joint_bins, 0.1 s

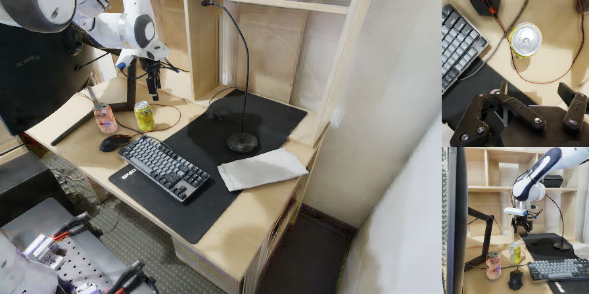R joints 6 36 19 -92 -15 130 78, 661 261 158, 6 3 -100, 76 64 6, 88. Camera 96 -457 623, 62 44 -65, 58 -81 0

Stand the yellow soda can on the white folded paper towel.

128 128 130 127 127 126 123 255
